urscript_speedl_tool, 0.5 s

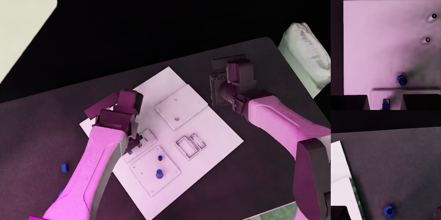R 177 713 430, -17 70 70, 97 1 23, 37. L -113 710 247, -24 93 29, 78 0 62, 7. Camera 757, 0 88 47, 100 0 0

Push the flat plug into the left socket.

speedl(in_tool([0.003, 0.000, 0.011, 0.00, -0.01, 0.00]), a=5) # right
rq_move(131) # right
speedl(in_tool([0.001, 0.000, 0.000, 0.00, 0.00, 0.00]), a=5) # left
rq_move(255) # left
